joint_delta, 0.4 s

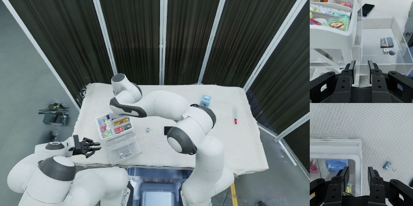R joints 26 19 20 -104 -7 121 -20, 451 194 240, -1 0 -100, 41 -91 -1, 30. L joints 5 -23 61 -163 -25 114 97, 230 367 174, 33 -75 -57, -91 -40 0, 20. Camera -161 -24 1243, 56 3 -83, 3 -100 -2

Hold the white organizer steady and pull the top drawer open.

R500500500501500499501470 L500496495493496507498500
